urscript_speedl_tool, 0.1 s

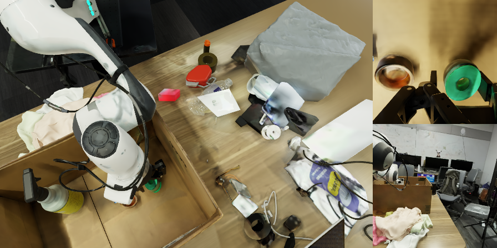R -111 734 168, 12 99 -1, 86 -10 49, 50. Camera 797, 0 89 45, 100 0 0

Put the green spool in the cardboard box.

speedl(in_tool([0.000, 0.001, -0.003, 0.00, 0.00, 0.00]), a=5)
rq_move(226)
